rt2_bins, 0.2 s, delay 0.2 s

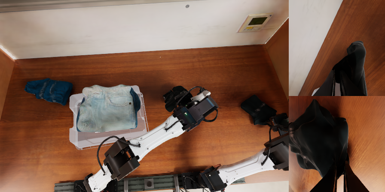R 246 -635 40, 39 12 -91, -86 -32 -41, 11. L 367 -175 212, 82 -5 -57, -52 -48 -71, 9. Camera 59 13 955, 38 -1 -92, -6 -100 -1

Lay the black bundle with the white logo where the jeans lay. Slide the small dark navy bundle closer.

0 127 128 128 128 128 128 255 128 127 128 128 128 128 255
